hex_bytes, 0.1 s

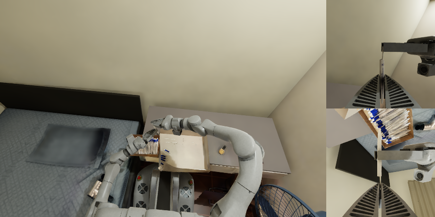R -60 981 649, -79 50 36, -45 -7 -89, 1. L -40 1053 631, 78 -20 59, 44 -49 -75, 9. Camera 1295, 1 78 62, 100 -1 0

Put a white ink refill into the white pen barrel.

7C87FE80D800800800FFF800800800800800800F97
